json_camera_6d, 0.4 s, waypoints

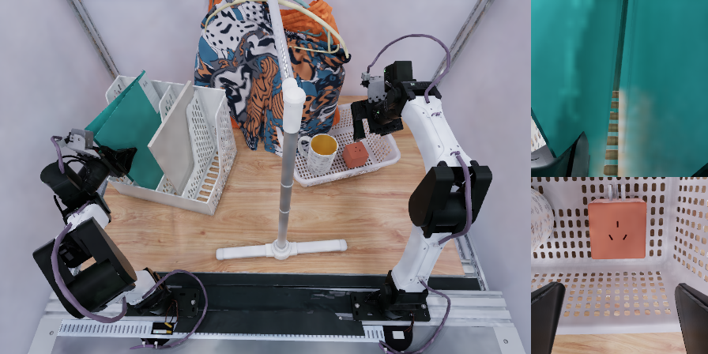R 308 -129 874, -11 5 99, 97 -21 12, 76. L -386 -79 808, 30 -81 50, 94 17 -30, 35. Camera 858, -1 -51 -86
{"right": {"position": [0.308, -0.129, 0.874], "rotation": [-0.218, -0.976, 0.028, 0.970, -0.213, 0.120], "gripper": 0.076}, "left": {"position": [-0.386, -0.079, 0.808], "rotation": [-0.160, -0.558, -0.814, 0.939, 0.168, -0.300], "gripper": 0.035}}

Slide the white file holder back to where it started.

{"right": {"position": [0.308, -0.128, 0.874], "rotation": [-0.218, -0.976, 0.028, 0.970, -0.213, 0.120], "gripper": 0.076}, "left": {"position": [-0.388, -0.080, 0.808], "rotation": [-0.160, -0.556, -0.816, 0.942, 0.160, -0.295], "gripper": 0.056}}
